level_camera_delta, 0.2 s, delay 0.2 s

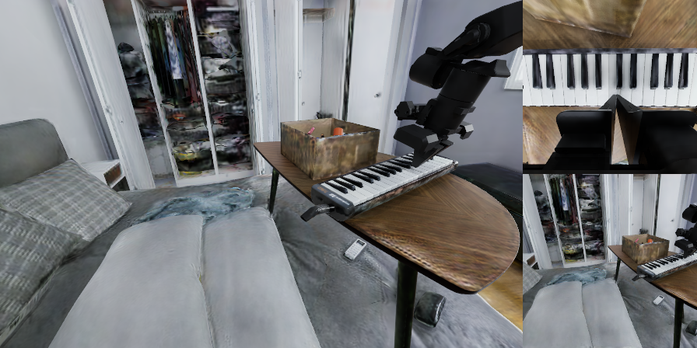R 338 196 468, -14 97 21, 87 2 49, 0. Camera 258, -2 41 91, 100 4 0

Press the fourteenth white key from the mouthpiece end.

R510499506501499499500
